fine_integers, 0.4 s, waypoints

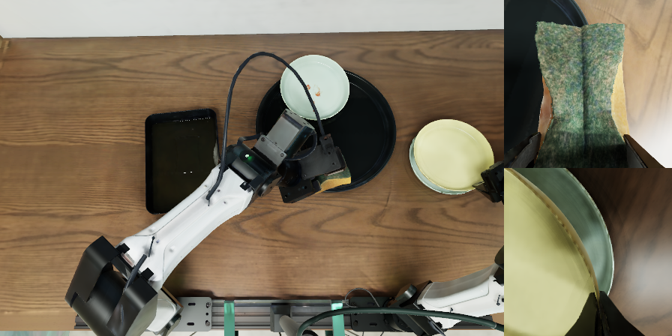R 275 -462 64, 28 18 -95, -83 -45 -33, 3. L 266 -64 166, 15 -58 -80, -97 -26 1, 48. Camera 37 44 866, 34 2 -94, 0 -100 -2
27499,-46155,6414,-24408,14451,-2155,292,26604,-6406,16611,21070,-16153,7003,4795

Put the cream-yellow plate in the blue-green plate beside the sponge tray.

27913,-46635,4958,-24149,14554,-2338,0,26610,-6411,16625,21068,-16153,7007,452
